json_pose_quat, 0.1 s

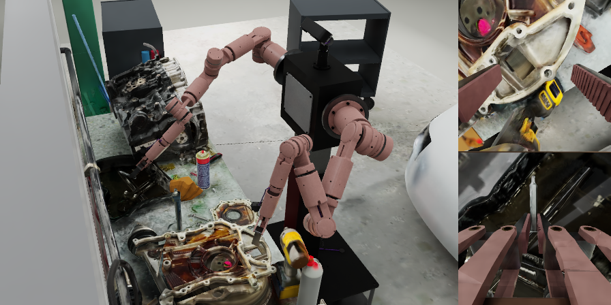R 682 -165 60, 70 -8 -71, -48 -79 -38, 9. L 389 451 165, 26 1 -96, -62 -77 -18, 81. Camera 860 1474 1263, -28 -78 -56, -94 34 0
{"right": {"position": [0.682, -0.165, 0.060], "rotation": [0.087, -0.871, 0.313, -0.368], "gripper": 0.009}, "left": {"position": [0.389, 0.451, 0.165], "rotation": [0.051, -0.931, 0.339, -0.123], "gripper": 0.081}}

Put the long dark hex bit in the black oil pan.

{"right": {"position": [0.686, -0.172, 0.043], "rotation": [0.093, -0.865, 0.325, -0.370], "gripper": 0.000}}
